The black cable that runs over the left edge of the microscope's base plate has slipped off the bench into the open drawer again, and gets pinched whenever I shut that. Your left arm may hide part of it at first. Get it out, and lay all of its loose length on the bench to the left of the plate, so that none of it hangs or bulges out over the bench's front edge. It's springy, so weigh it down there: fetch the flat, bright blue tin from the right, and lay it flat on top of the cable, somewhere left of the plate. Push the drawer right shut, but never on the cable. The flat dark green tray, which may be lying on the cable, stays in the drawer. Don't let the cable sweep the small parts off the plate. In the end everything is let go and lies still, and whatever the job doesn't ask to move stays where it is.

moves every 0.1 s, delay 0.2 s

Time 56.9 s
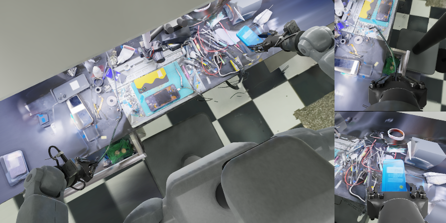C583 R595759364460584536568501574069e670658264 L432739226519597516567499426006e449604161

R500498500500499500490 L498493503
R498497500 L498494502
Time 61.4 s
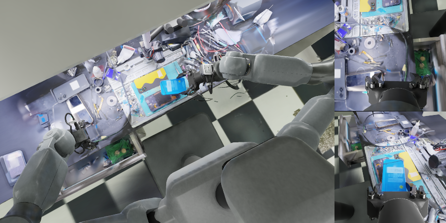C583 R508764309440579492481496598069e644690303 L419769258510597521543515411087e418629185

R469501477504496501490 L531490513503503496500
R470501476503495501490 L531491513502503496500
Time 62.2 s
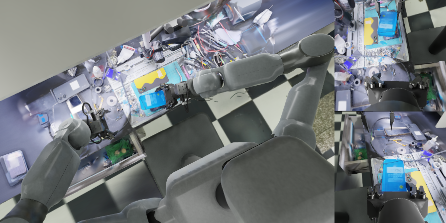C583 R485765294440579493473488596069e618685320 L443760270522594527536518409089e418630187

R481501486503496500490 L519500506501503497500
R485501490502497500490 L515507505
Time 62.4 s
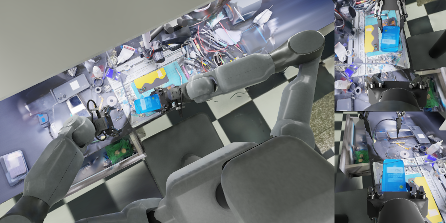C583 R480766289440579493471487595069e610684323 L449759274526592529534519408089e418630188

R484502491e473487506 L516511507
R484502489502498500490e470482506 L516512507
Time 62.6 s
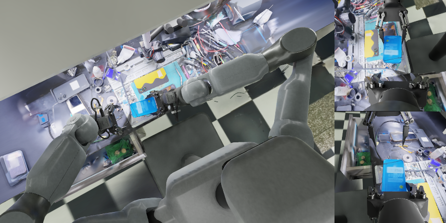C583 R476766287440579492469486594069e604683324 L452759275528592529533519408089e417631190

R491501495503498500490 L510508503
R496500498 L507507501
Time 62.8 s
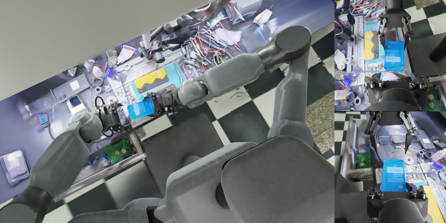C583 R473767285440579492469486594069e600681325 L455761277528592529533519408089e417632194

Re490479501 L506508502
Re488473501 L506509502
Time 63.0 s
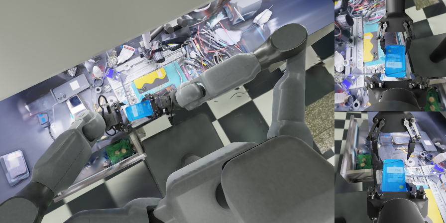C583 R471767283440579492467485593069e597679326 L457762278528592529533519407089e416633197

R500500504 L505508502
R500499502 L504506501
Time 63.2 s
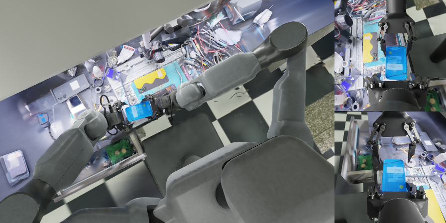C583 R471767283439579491468486594069e595676326 L459764279528592529533519407089e416633198

R499499500e489477500 L503505500
Re486470499 L502505501
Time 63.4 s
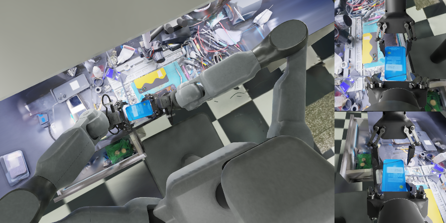C583 R471767284440580492467484593069e594673326 L460765279528592529533519407089e416634200

R502501502 L502505501
L502505501
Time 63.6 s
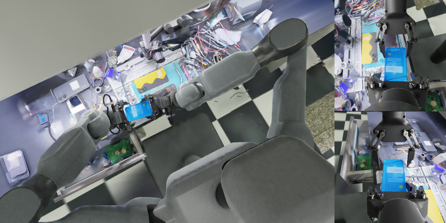C583 R471767283439579492468485593069e593670326 L460766280528592529533519407089e416634201

Re489477498 L502504500
Re489477498 L501503499
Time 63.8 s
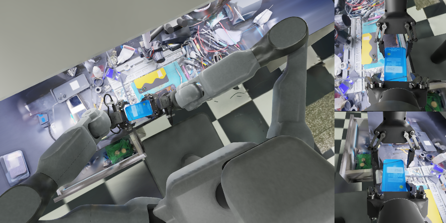C583 R471767284440579493467484593069e591668326 L461766280528592529533519407089e416635202

R501500502 L500502499
hold
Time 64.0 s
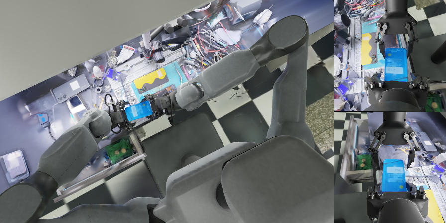C583 R471767283440579492468484593069e590665326 L461767280528592529533519407089e416635203

hold
hold
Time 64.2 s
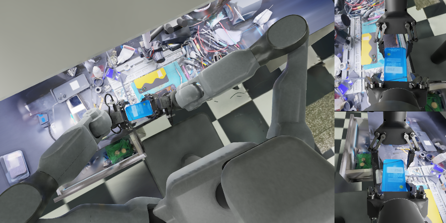C583 R471767284440579493467484593069e589664325 L461767280528592529533519407089e416635203

hold
hold
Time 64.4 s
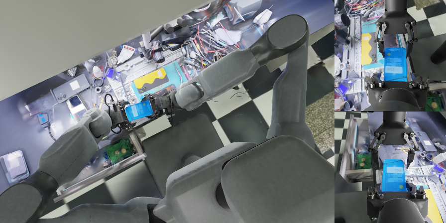C583 R471767284440579493467484593069e589663325 L461767280528592529533519407089e416635203

hold
hold
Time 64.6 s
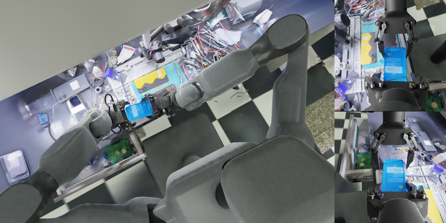C583 R471767284440579493467484593069e589663325 L461767280528592528533519407089e416635203

hold
L500500500500500500460
L500500500500500500460
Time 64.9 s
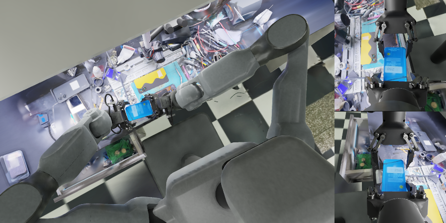C583 R471767284440579493468484593069e589662325 L461767280528592528533519407089e416635203

L500500500500500500468
L500500499500500500479
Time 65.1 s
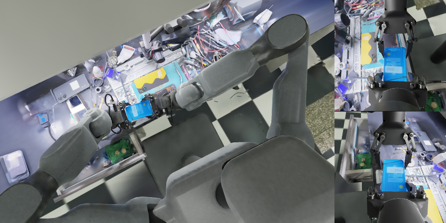C583 R471767283440579493467484593069e589662325 L461767280528592529533519407072e416635203

L500500499500500500479
L500500499500500500479
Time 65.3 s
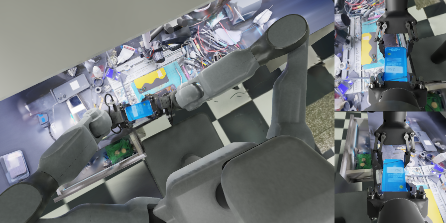C583 R471767283440579493467484593069e589662325 L461767280528592529533519407066e416635203

R500500501500500500521
R500500501500500500521
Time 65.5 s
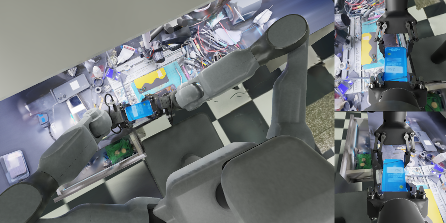C583 R471767283440579493467484593069e589662325 L461767280528592529533519407066e416635203

R500500501500500500517
R500500500500500500505
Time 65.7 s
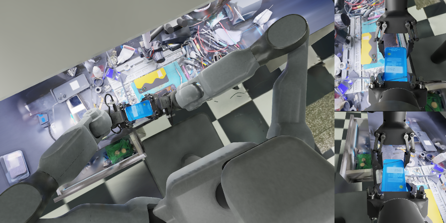C583 R471767283440579493467484593078e589662325 L461767280528592529533519407066e416635203

hold
hold
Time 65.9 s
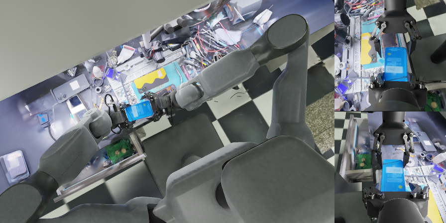C583 R471767284440579493468484593088e589662325 L461767280528592529533519407066e416635203

hold
R507491501 L487500496
R515481501 L474500491
R519475502e522472493 L466500490
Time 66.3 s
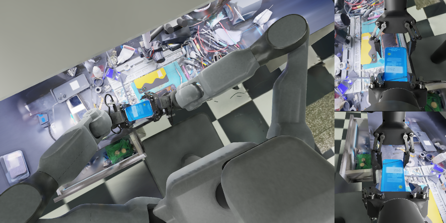C583 R472767284440579493468484593089e590662325 L460767280528592528532519407066e416636202

R521475504e523468490 L466500490
R524478509 L466500488500492498490
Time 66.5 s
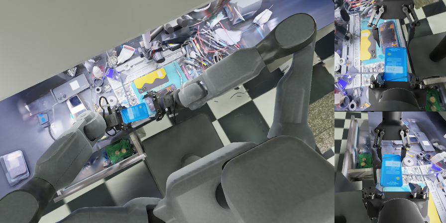C583 R475762284440579493468484593089e594658324 L455767277528592528532518407066e415636197

R524480510 L466500487500485497490
R525481513 L466501485500484497490
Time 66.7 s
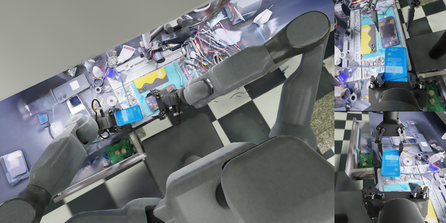C583 R479758285440579492467484593089e599653322 L448767274528591529534518408066e414638191

R525482514e533479484 L467500485500486497490
R522485513e527479484 L467500485500486497490
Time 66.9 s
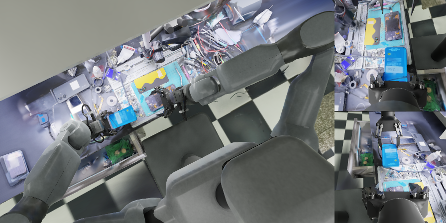C583 R484754287440579492467484593089e605649320 L441768271527591532545517412066e413640183

R519488511 L467500485500486497490
R511493505 L467501485500486497490
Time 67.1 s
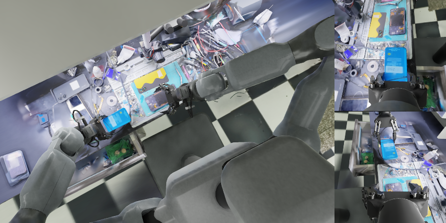C583 R489751290440579492467484593089e612646318 L435768267526590534553516417066e413643176

R504497502 L466501485500486497490
R502500499e495489497 L466500484500486497490
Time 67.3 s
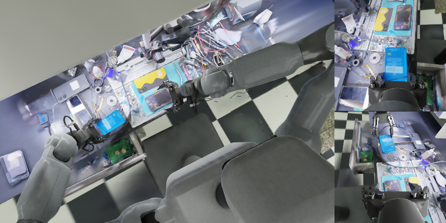C583 R492749292439579493468484593089e616644315 L429768264525590536562514423066e413646169

R502501498e493487497 L465500484500486497490
R502502499 L465500484500486497490
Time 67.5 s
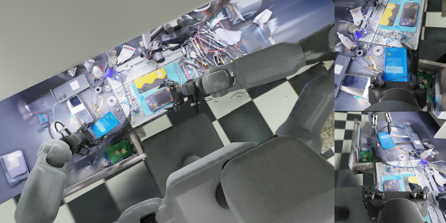C583 R492748292439579493468484593089e617643315 L423768261523589539569513429066e414648163

R501501498 L465501484500486497490
L465501484499485497490
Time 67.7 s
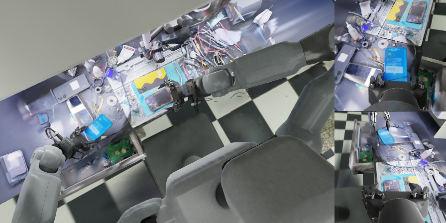C583 R492748292439579493468484593089e616641314 L416768257522589541576511436066e416648160

L464501483499485497490
Re494489497 L464502483500484497490
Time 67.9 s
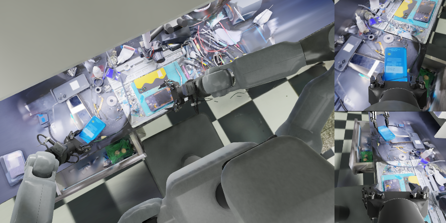C583 R492748292440579493468484593089e616641314 L410769254520588543583508445066e417647158

Re493489497 L464503483500483497490
L464505483499489499490
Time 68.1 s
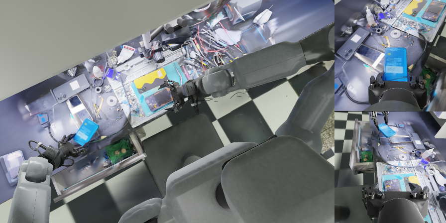C583 R492748292439579492468484593089e615640314 L404769250518588545589505454066e417646157

L465506484499494500490
L478504491
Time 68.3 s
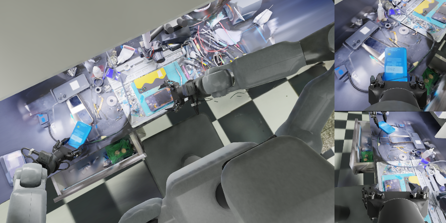C583 R492748292440579493467484593089e614638314 L397770247515587546593503464066e418646156

L482506492500497500490
L481506492500497499490
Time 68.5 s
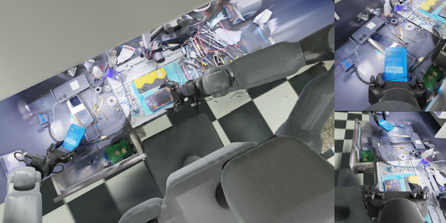C583 R492748292440579493467484593089e614638314 L391771244514588546594503467066e418647155

L479507490500497500490
Re496493498 L485504495
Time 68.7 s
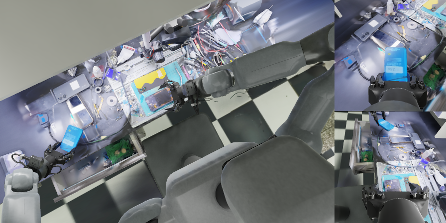C583 R492748292440579493468484593089e614638313 L388772243513588546595502468066e417648155

Re496493498 L489504495500498500490
L490505495
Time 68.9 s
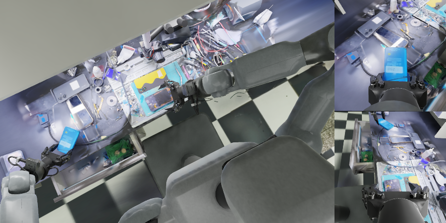C583 R492748292439579493468484593089e614638313 L385773241513587547595503470066e417650155

L489504496
L491502498500498500490
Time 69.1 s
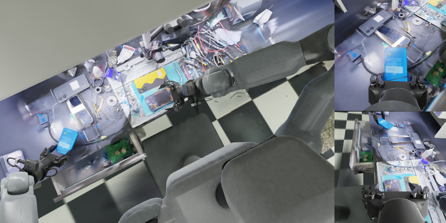C583 R492748292440579493467484593089e613637313 L383774240512587547596502471066e416651155

L492501498
L493501498
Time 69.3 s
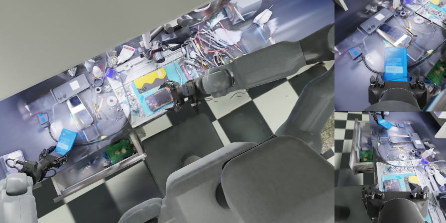C583 R492748292440579493467484593089e613637313 L382775239512587547596502472066e416652155

L494502498
L494501499
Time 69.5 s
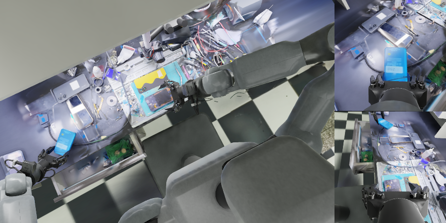C583 R492748292440579493468484593089e613636313 L381776239512588547596502473066e416653155

L494501498500499500490
L494501499
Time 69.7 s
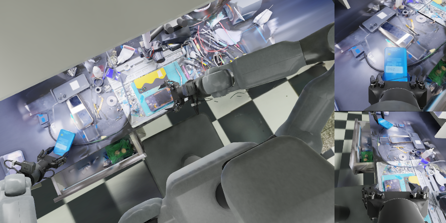C583 R492748292440579493468484593089e613636313 L380776239512588547596502473066e416653155

L497500500
L498500500
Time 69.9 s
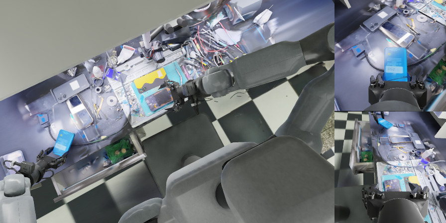C583 R492748292440579493468484593089e613636313 L379776238512588547596502473066e416654155

L498499500
L498499500
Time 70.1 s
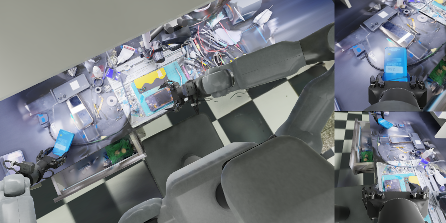C583 R492748292440579493468484593089e613636313 L379776238512587547596502473066e416654155

L498499500
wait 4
L492507495
L485513491500498500490
L487516491
L492513495
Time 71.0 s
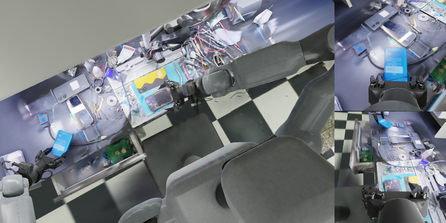C583 R492748292440579493468484593089e613636313 L376778237511588547597502474066e415656154

L496512499
L499512500
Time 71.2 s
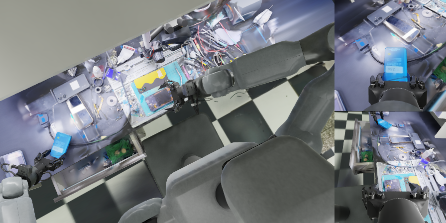C583 R492748292440579493468484593089e613636313 L374781235511588547597502475066e415659154

L500507500
L500503500
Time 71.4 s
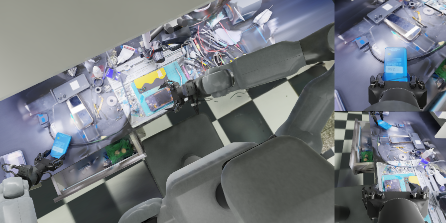C583 R492748292440579493468484593089e613636313 L373783235511588547597502475066e415662153

L500501500500500500523
L501501500500500500523
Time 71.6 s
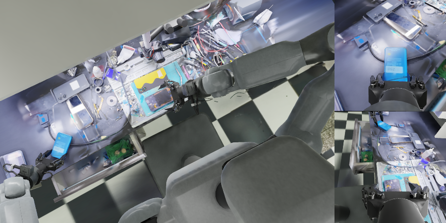C583 R492748292440579493468484593089e613636313 L373784235511587547597502475066e415663153

L500501500500500500519
L501501500500500500505
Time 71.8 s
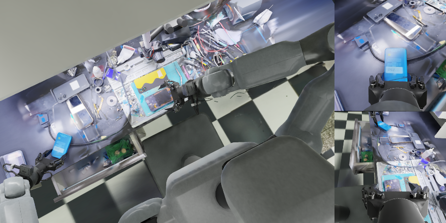C583 R492748292440579493468484593089e613636313 L373784235511587547597502475077e415663153

hold
hold
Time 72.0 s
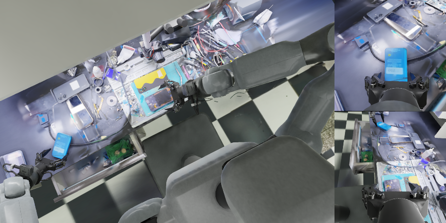C583 R492748292440579493468484593089e613636313 L373784235510587547597502475088e415664153

hold
L500490497
L499479494
L496471492
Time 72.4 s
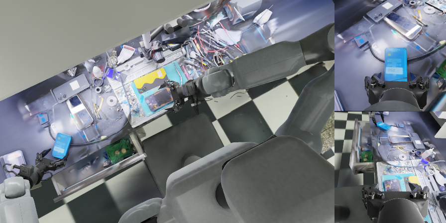C583 R492748292440579493468484593089e613636313 L374784235511587547597501475088e415662153

L497471491
L499483494
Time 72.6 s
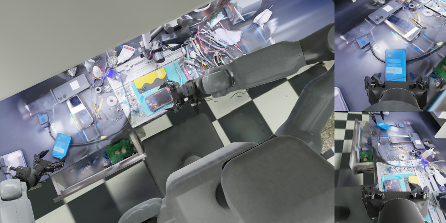C583 R492748292440579493468484593089e613636313 L373779233511587547597502476088e415656155

L500495499
L502500500
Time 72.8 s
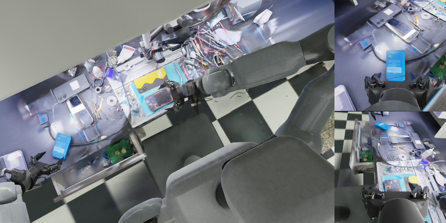C583 R492748292440579493468484593089e613636313 L372774232510588547597502475088e416651156

hold
hold
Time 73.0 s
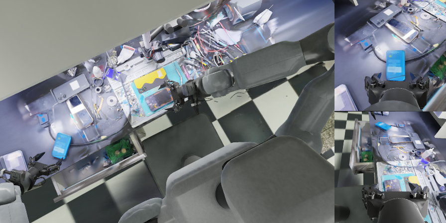C583 R492748292440579493468484593089e613636313 L372773231510588547597502475088e417650156

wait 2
L506500489502497500460
L512500478503494500460
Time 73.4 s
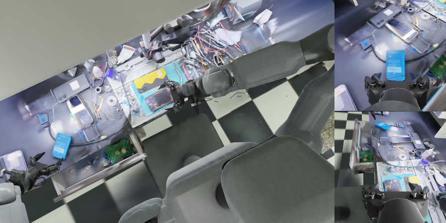C583 R492748292440579493468484593089e613636313 L372773231510588547597502475088e417649156

L516502468502493499460
L518502467502492499460
